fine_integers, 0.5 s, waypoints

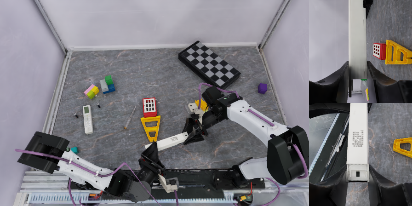R 131 -75 155, -38 87 -33, 92 33 -21, 29. L 90 33 166, 80 -59 -14, -20 -5 -98, 24. Camera -164 13 955, 49 3 -87, 0 -100 -3
13057,-7501,15541,-12404,-15085,-6272,2898,9012,3276,16617,-10718,17536,-16610,2427

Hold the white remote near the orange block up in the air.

14026,-9235,13349,-13599,-15551,-5985,986,9877,6400,16528,-10331,16452,-15402,1905
